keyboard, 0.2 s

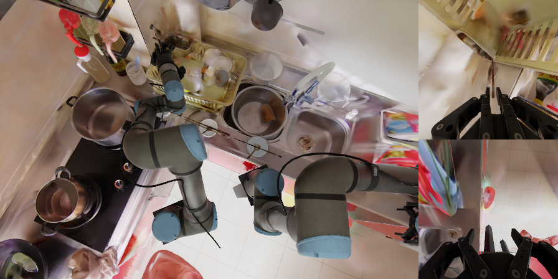R 738 947 -82, -4 100 -2, -31 -3 -95, 88. L -232 905 695, -31 26 91, -78 48 -40, 19. Camera 1171, 0 97 26, 100 0 0

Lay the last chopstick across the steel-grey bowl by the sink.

L> a5 f4 w13
